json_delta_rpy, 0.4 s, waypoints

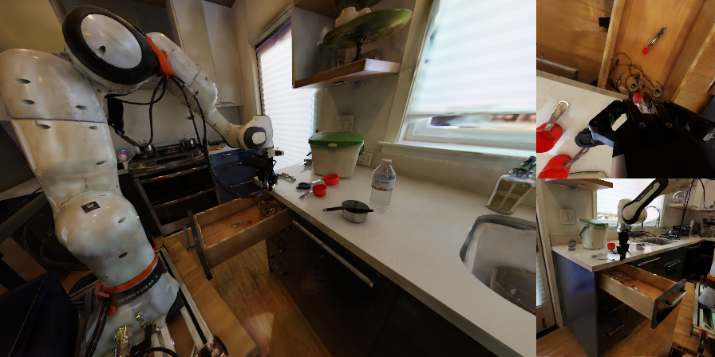R 549 10 20, -3 -1 -100, -4 100 -1, 31. Camera 73 -478 380, 64 65 -41, 68 -73 -9

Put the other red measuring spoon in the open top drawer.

{"arm": {"position": {"x": -0.6, "y": 1.0, "z": -9.9}, "rotation": {"roll": 0.5, "pitch": -1.4, "yaw": -0.7}, "grip": 0.36}}
